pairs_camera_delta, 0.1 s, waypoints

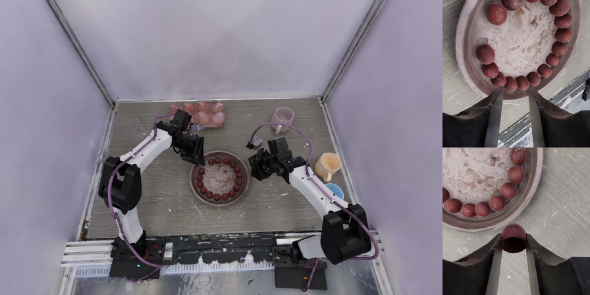R 140 97 966, -50 4 87, 73 -53 44, 29. L -91 59 989, 52 36 78, 83 0 -55, 33. Camera 1002, 0 -50 -86

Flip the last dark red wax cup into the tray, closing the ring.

R: position x=-39 y=-14 z=-40 rotation rx=+12.5 ry=-16.1 rz=+1.6 grip=-6 | L: position x=+13 y=+0 z=-51 rotation rx=-6.0 ry=+16.8 rz=-8.0 grip=-1
